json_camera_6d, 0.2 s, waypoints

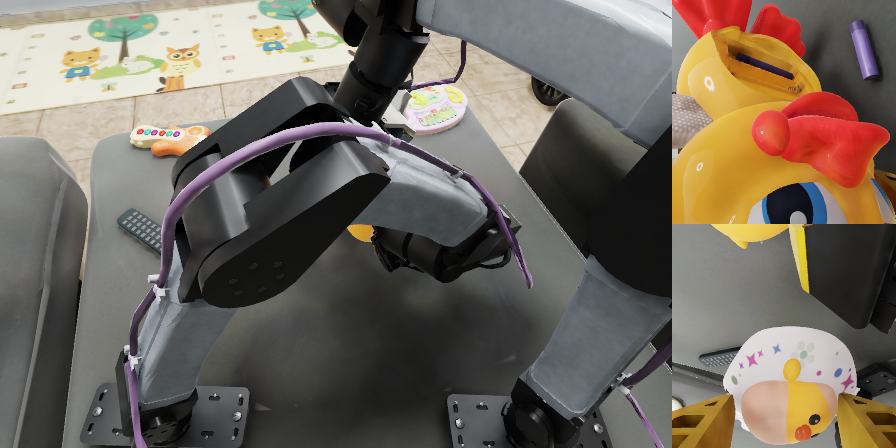R -13 -76 473, -40 57 72, 50 79 -35, 49. L 48 -16 582, -46 -31 83, 42 75 51, 82. Camera 551, 2 -58 -81
{"right": {"position": [-0.013, -0.076, 0.473], "rotation": [0.772, -0.222, 0.596, 0.498, 0.794, -0.349], "gripper": 0.049}, "left": {"position": [0.048, -0.016, 0.582], "rotation": [0.783, -0.585, 0.211, 0.422, 0.748, 0.512], "gripper": 0.082}}

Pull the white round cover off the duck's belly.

{"right": {"position": [-0.013, -0.076, 0.473], "rotation": [0.772, -0.222, 0.595, 0.498, 0.793, -0.351], "gripper": 0.030}, "left": {"position": [0.045, -0.027, 0.575], "rotation": [0.842, -0.379, 0.384, 0.144, 0.843, 0.518], "gripper": 0.041}}
